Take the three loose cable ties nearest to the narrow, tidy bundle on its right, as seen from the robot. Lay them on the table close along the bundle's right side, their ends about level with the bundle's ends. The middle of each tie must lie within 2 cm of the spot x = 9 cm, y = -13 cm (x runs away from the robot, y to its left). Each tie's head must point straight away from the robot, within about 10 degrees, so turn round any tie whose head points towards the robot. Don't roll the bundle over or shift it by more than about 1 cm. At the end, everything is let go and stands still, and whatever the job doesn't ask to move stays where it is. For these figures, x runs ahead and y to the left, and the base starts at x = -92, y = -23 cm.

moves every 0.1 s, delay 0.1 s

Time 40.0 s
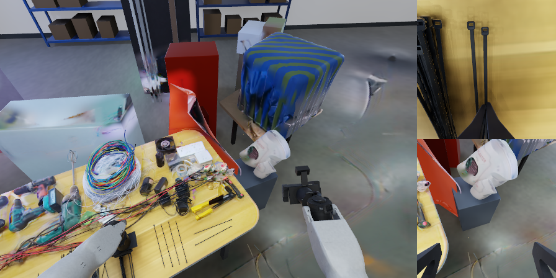C545 R589681365506561579599487503090e583651214 L414752322501600499591499541002e406631237 E500544

L497498502
L498499500
L498499500
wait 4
L500499500500500501514
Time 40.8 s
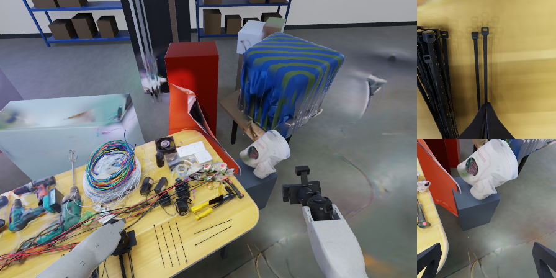C545 R589681365506561579599487503090e583651214 L413751323501600500591499541002e406631237 E500544

L500499500500500501508
hold
hold
hold
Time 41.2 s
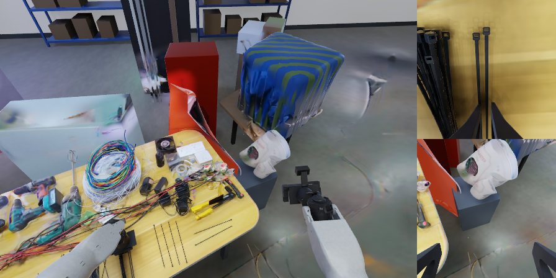C545 R589681365506561579599487503090e583651214 L413751323500600500591499541010e406631237 E500544

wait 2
L502491500
L504483501
L516475507501500500514
L525474509500500500514
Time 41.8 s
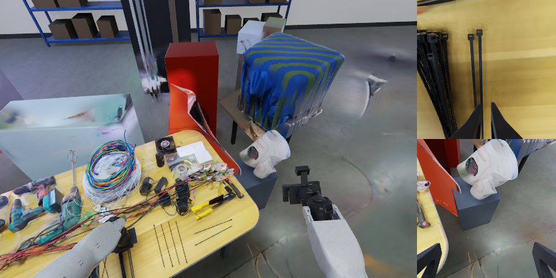C545 R589681365506561579599487503090e583651214 L414746325499600501591501542013e405631236 E500544

L542482515500500499508e505499510
L553490519e514503518
L553498523
L548502525
